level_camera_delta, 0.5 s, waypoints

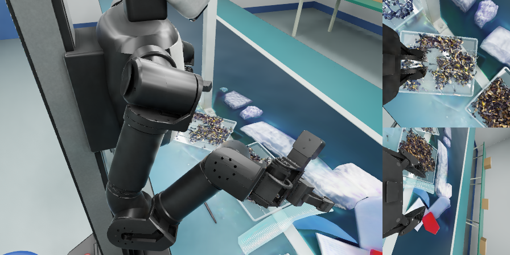R 324 587 490, 66 60 45, 57 -1 -82, 92. L -7 774 1036, 16 98 -6, -35 0 -94, 14. Camera 812, 0 61 79, 100 0 0

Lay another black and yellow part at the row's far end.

L506509498500499500501
